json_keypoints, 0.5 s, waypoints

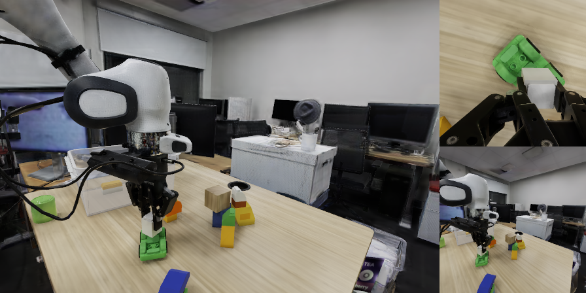R 400 -210 68, 0 1 -100, -14 99 1, 32. Camera 135 -585 356, 79 57 -23, 59 -80 5
{"arm": {"points": [400.2, -210.8, 187.8, 404.0, -235.8, 67.6, 396.5, -184.3, 68.0]}}

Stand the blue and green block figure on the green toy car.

{"arm": {"points": [402.8, -213.6, 182.9, 404.2, -222.7, 62.9, 401.3, -203.0, 63.0]}}
